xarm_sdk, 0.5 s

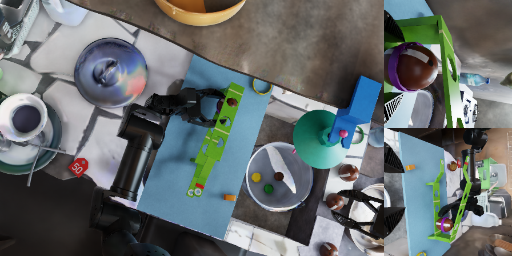R 315 -204 455, 7 89 -44, 100 -9 -2, 48. L 495 145 272, 34 -90 -28, -93 -36 5, 72. Camera 217 299 1380, 16 -7 -98, 33 -94 12
right.set_servo_cartesian([314.8, -203.8, 455.4, -177.2, -63.6, 82.4])
right.set_gripper_position(429)
left.set_servo_cartesian([495.3, 145.5, 271.7, 169.7, -73.6, -58.9])
left.set_gripper_position(645)

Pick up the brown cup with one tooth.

right.set_servo_cartesian([314.9, -203.8, 455.4, -177.3, -63.7, 82.4])
right.set_gripper_position(424)
left.set_servo_cartesian([491.1, 164.8, 276.4, 169.4, -73.8, -58.6])
left.set_gripper_position(646)
